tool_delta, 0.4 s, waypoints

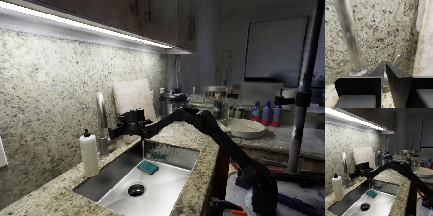R -250 312 824, -81 14 58, 58 0 81, 3. Camera 457, 0 24 97, 100 1 0

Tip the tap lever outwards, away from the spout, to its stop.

R509499431500491501542
